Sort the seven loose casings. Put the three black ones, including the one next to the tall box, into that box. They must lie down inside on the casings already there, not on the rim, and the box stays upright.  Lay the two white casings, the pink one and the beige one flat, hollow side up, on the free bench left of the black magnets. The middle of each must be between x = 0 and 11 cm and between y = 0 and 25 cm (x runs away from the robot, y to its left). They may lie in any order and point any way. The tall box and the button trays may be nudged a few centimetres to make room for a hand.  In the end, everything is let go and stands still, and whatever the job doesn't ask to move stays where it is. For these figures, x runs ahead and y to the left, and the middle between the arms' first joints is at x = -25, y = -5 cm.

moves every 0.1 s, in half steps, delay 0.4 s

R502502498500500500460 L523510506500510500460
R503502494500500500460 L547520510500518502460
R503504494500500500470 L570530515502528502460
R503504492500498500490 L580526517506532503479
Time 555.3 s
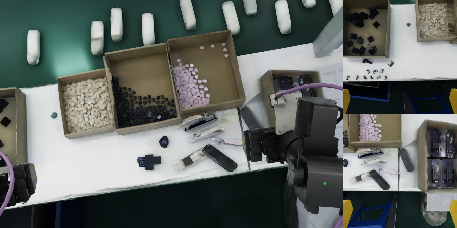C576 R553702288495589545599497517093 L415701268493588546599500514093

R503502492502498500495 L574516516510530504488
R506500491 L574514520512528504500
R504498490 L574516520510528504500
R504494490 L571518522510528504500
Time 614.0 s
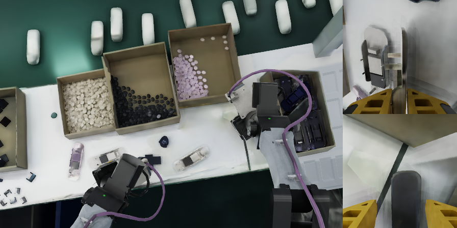C576 R552771312498594533583484553044 L458772277480587544534549419009

R511510498
R509508497
R507506497
R502504498
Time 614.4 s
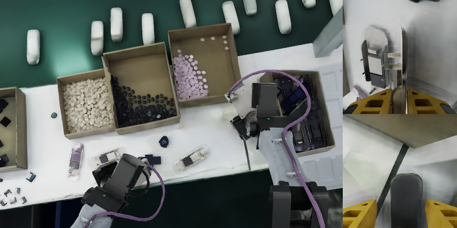C576 R552773312498594533583483553044 L458772277480587544534549419009

hold
hold
hold
R500502500500500500475
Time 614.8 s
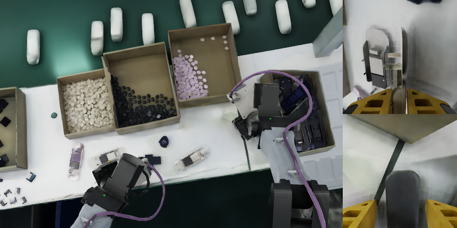C576 R554774312498594533584484552044 L458772277480587544534549420009

R500502500500500500475
R500500500500500500487
R500500500500500500490
R500500500500500500490
R500498500500500500490
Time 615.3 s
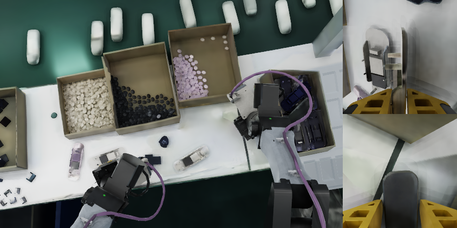C576 R554774312498594533584484552031 L458772277480587544534549420009

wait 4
R498474500500506500490 L503486492498498500538
R494450499500510500490 L508472485498498498538
R492422499500524502490 L519464481494498497527
R489392502502536502490 L526460478493496495500
R489390504506536501490 L527464480495498495500
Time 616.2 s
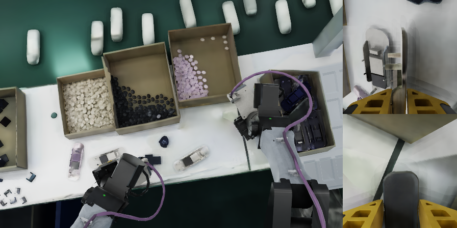C576 R554774312498594533584484552030 L458772277480587544534549419014

R490384498504540501490 L545468483491498492500
R496390485500546500490 L561474483485496492500
R501412484498540502490 L555480485485496492500
R511408480500544500490 L563496484479496491500
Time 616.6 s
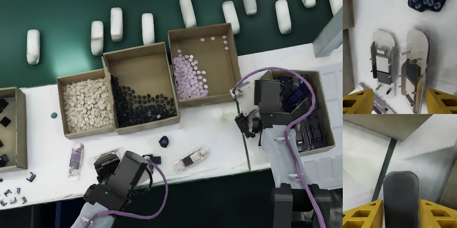C576 R554768312501595532589484544030 L460768277480588543535547419046

R521406473500548500490 L565506476473494490500
R537400471500556500490 L582506481469496489500
R551396470502560500490 L592502484470496487500
R567408464502560500490 L590502482470494487500
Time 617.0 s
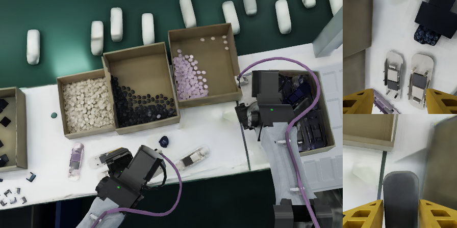C576 R554757314506594532594484529030 L468762280482588543536547419046

R582420456500560498490 L583506475468494487500
R565436460500546498490 L560510467471494491500
R563440459502542498490 L556510466471496493500
R567438462504540499490 L558508469471496493500
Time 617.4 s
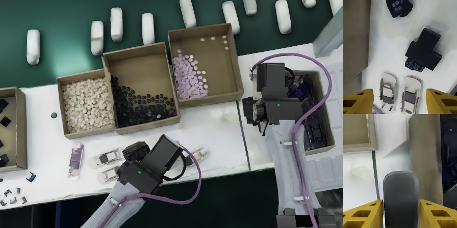C576 R558746312513595529599484505030 L481760283485593535540538416046

R566438466504538499490 L559508473473496494500
R574440467507544497490 L567506472471496491500
R570448465505546497490 L572506469469496491500
R551458470503538496490 L556508466473498494500
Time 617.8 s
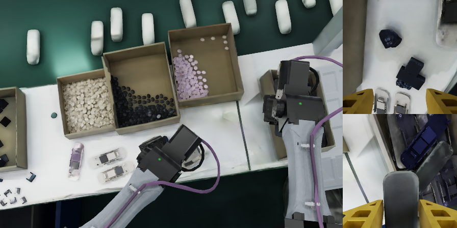C576 R570742308520595523597484483030 L491760285488596527543530415046

R543474472503538496490 L552520464471498493500
R532488479502538498490 L543528460468498495500
R529496480500538498490 L544532465468496495500
R523506481498534498490 L538532464470498495500
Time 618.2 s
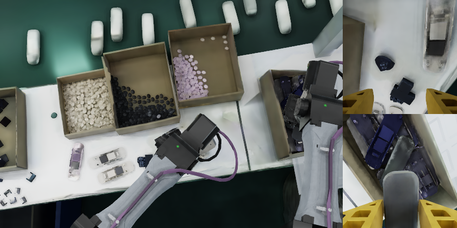C576 R582738305524595520592484463030 L502759288493597521546522414046

R515516484498528498490 L531528458474498496500
R506518485498522500490 L527524460476498496500
R506520487498518500490 L525522459478500497500
R509516493500518498490 L524522463478500497500
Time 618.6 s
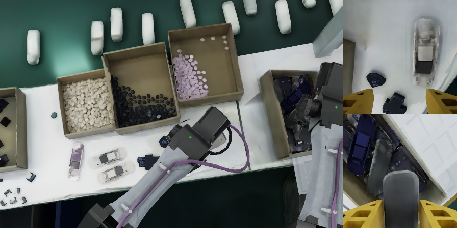C576 R586737303527594518585485450030 L507761289495599515547516413046

R511514498501516496490 L522522463480500497500
R511516498501516496490 L522522463480500497500
R509514497501516496490 L520522463480500497500
R509508497503512496490 L518518462480500497500
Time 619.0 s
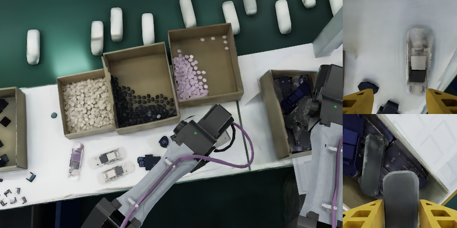C576 R587740301528595513580484443030 L511763289497599510549510413046

R508502499503510496490 L516516462482500499500
R506498499503508496490 L512512461484500499500
R506496499501508496490 L512512463484500499500
R507496497501508496490 L510512463484500499500
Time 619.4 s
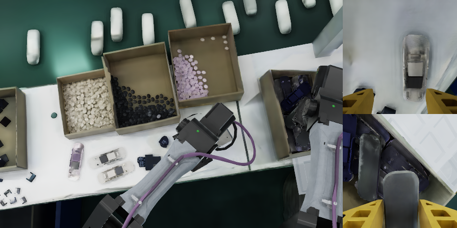C576 R587743301529595512578484439030 L512765289498600507549507413046

R507496497501506496490 L510512463486500500500
R505496497 L509510467488500500500
R502496498 L506508477492500501500
L500506488494500501500
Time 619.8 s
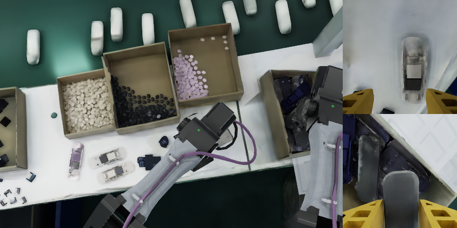C576 R588744301529595512577484438030 L513765289498600506549506413046

L495506495
L494504499
L495500503
L495500503
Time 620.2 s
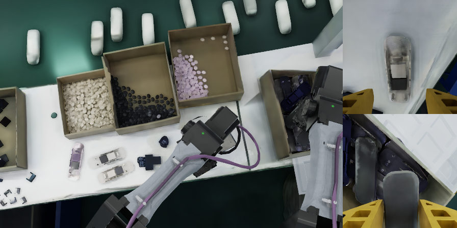C576 R588744301531595511575483436030 L515766285499600501549501413046

L495500503
L495500503
L496500501
hold
R498516500 L496518501
R498532500 L491536503500498500500
R498534500 L495532503
R499534504 L502526512505498497500
R500532510 L507518519507498493500
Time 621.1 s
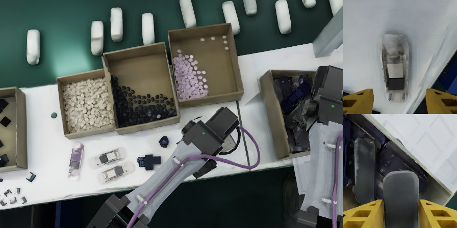C576 R588744301531594511575483436030 L515767284499600499549500413046

R501536508 L505520517507496495500
R501536506 L503520517505496495500
R501532508 L505516517507496495500
R501528508 L503516517507496495500
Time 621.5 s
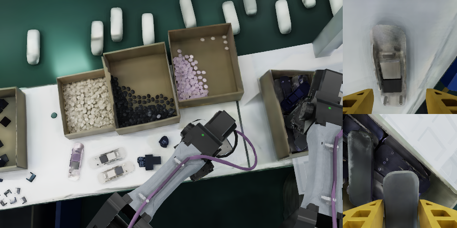C576 R588748300531595510575483436030 L513771282496600497549499413046

R501530508 L503518517505496497500
R501532506 L503514517505496495500
R501530504 L503512519505496495500
R499524504 L503512517505496495500
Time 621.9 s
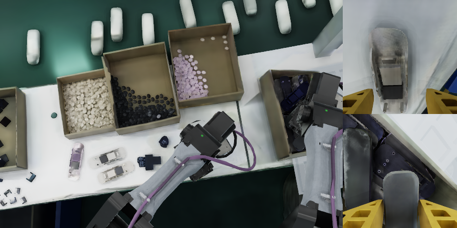C576 R588752300531594511575483436030 L513773282497600498549499413046

R499518504 L504510515505496497500
R499514504 L504508513505498497500
R500514502 L504508513505498497500
R500516500 L504508513505498497500
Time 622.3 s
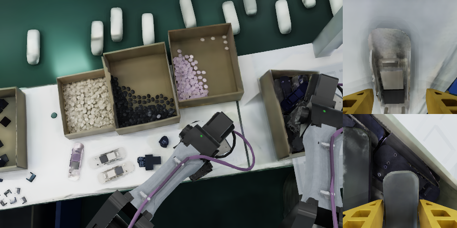C576 R588754300531594511575483436030 L512774282497600498550499413046

R500514500 L504506511
R500508500 L503506509
L501504506
L500504502
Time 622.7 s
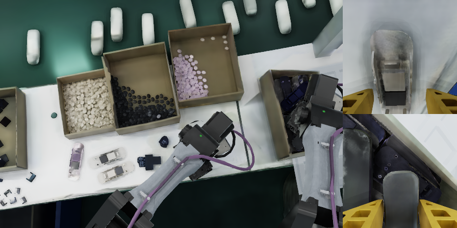C576 R588755300531594512575483436030 L513775283498600498550500413046

hold
hold
hold
L498500500500500500474
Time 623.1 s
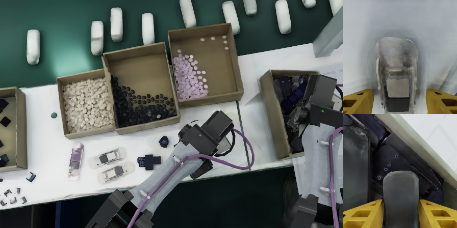C576 R588756300531594511575483436030 L513776284499600500551500414046

L498500500500500500474
L498500498500500500486
L498500498500500500490
L498500498500500500490
L498500498500500500490
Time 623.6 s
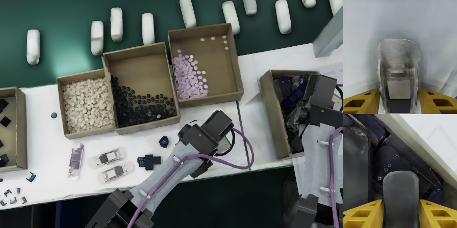C576 R588756300531594511575483436030 L513776284499600500551500414033

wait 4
R498500500500500500514 L496472497500496502490
R498500500500500500514 L496444497500492502490
R500496500500500500510 L476422498500482500490
R500492500 L458402499500474500490
R500490500 L443386503502470498490
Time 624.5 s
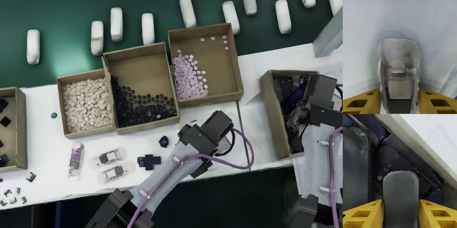C576 R588756300531594511575483436031 L513776284499600500551500414031

R500490500 L457394501505476497490
R500486500 L448406496505480497490
R500482500 L435424490502482498490
R500480500 L415432484500480500490
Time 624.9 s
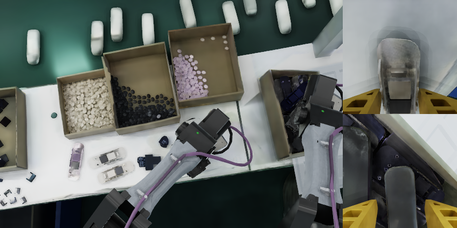C576 R588756300531594511575483436043 L510773284497600498558500419031

R500478502 L433438491502484498490
R499474504 L434436496505482497490
R499472504 L432438493505484497490
R502470502 L420440491504480499490
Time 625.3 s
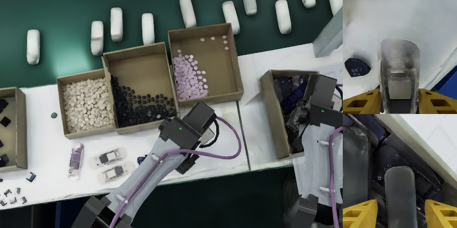C576 R588756300531594511575483436043 L503765285498600499566500425031

R500472500 L440444496505486497490
R500472498 L438444496507484497490
R500468500 L433446491505484497490
R500466500 L419444489504482499490
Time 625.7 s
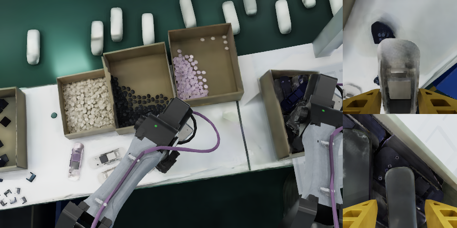C576 R588755301531594512575483436043 L489761285497600497574500433031

R500468500 L438446496507486497490
R500466500 L438446494507486497490
R500462498 L433448489504488499490
R500458498 L421448487502484498490
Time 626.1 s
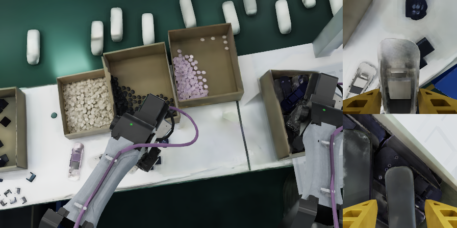C576 R588754301531594511575483436043 L478758285498600497581500442031

R500462498 L437450490504488499490
R499462496 L435448486502490498490
R501460496 L434450483502492500490
R500456498 L422446483502490500490
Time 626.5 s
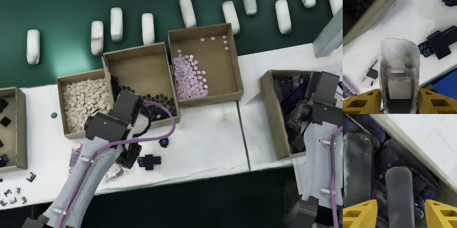C576 R589753301531594511575483436043 L468755286499600498586500450031

R500458498 L436452484502492500490
R501456496 L436450482502492500490
R501456496 L434450481502492500490
R501452496 L422448481502488500490
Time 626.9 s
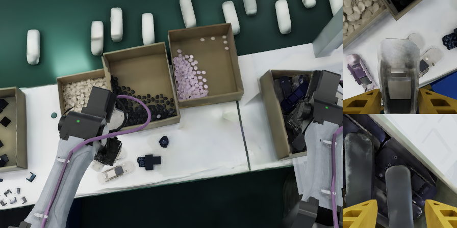C576 R588752301531595510575483436043 L457753286499600498591500459031

R501456496 L438450484502492500490
R503456494 L439452486504492501490
R503454492 L435452490506490501490
R505450493 L422452492508486501490
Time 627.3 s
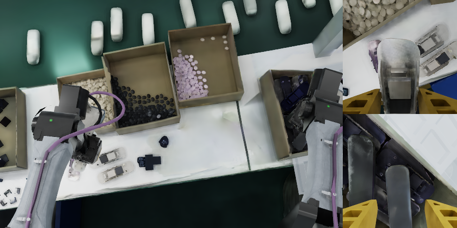C576 R589749301531595510575483436043 L444750286499600497596500470031

R505454493 L438452494508488501490
R506454491 L452476496508486501490
R506452489 L460498500508484501490
R506448489 L457516501508480501490
